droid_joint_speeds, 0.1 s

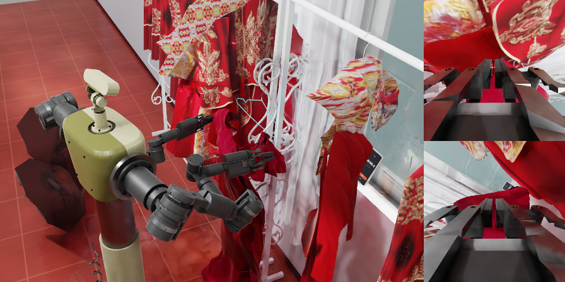R joints -42 87 17 -95 -41 97 135, 672 -209 1178, 96 -27 -4, -17 -48 -86, 6. L joints -98 -96 139 -94 72 58 -144, 713 232 1133, 99 9 -8, 11 -28 96, 6. Torso joints 250. Base. Camera -487 -1230 2298, 53 63 -56, 77 -64 0

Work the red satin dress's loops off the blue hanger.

[-0.01, 0.04, 0.09, 0.20, -0.03, -0.16, 0.28, 1.00, -0.12, 0.01, -0.12, 0.17, -0.07, -0.16, -0.15, 1.00, 0.000, 0.000, 0.000, 0.00]
